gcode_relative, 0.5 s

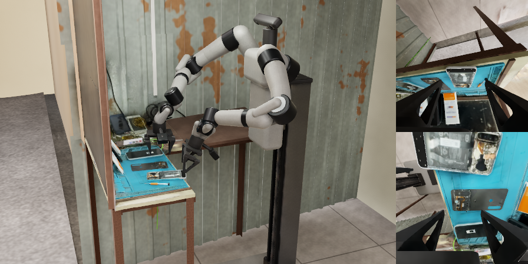R 446 -54 63, 1 3 -100, 99 -13 1, 76. L 380 82 51, 40 -11 -91, 25 97 -1, 89. Camera 895 1711 816, -31 -89 -34, -94 33 0

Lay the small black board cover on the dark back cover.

M2
